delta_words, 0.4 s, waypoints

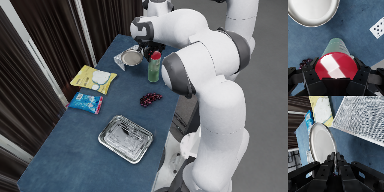R -26 820 917, -47 64 -61, 39 77 51, 3. L 58 757 785, 0 100 0, 81 0 59, 64. Camera 965, 0 82 57, 100 0 0

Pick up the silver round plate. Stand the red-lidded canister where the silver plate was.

R right 1 near 1 tipaway 0 close 3 L right 1 down 6 away 9 tipaway 0 close 40
